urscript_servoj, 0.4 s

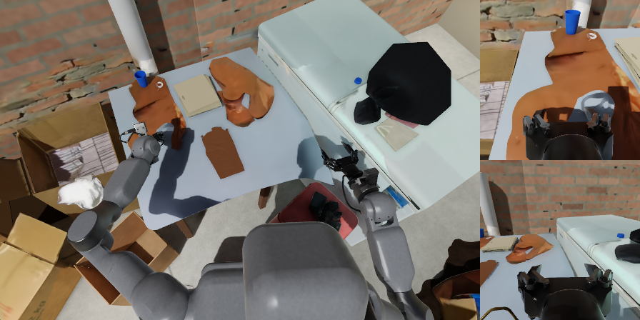R joints -78 45 50 119 46 -34 -8, 540 -328 201, 92 25 -29, 26 -96 1, 88. L joints 0 -42 42 -67 -105 27 -39, 726 425 12, 64 19 -74, 32 -95 3, 79. Camera 8 52 1175, 45 -3 -89, -4 -100 1
servoj([-1.3615, 0.7913, 0.8720, 2.0840, 0.8054, -0.5896, -0.1442]) # right
rq_move(0) # right
servoj([-0.0059, -0.7314, 0.7324, -1.1676, -1.8246, 0.4632, -0.6818]) # left
rq_move(24) # left

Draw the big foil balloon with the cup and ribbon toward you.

servoj([0.0122, -0.6503, 0.7836, -1.3316, -1.8925, 0.4001, -0.7569]) # left
rq_move(26) # left
